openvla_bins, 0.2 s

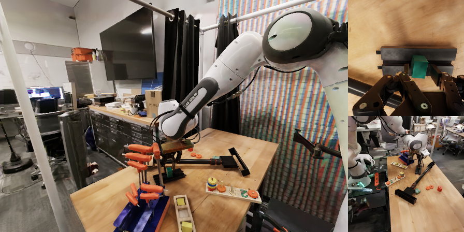R -24 264 700, 3 97 24, -92 12 -36, 37. Camera 474, -2 -97 -24

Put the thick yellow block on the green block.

131 112 119 128 121 126 121
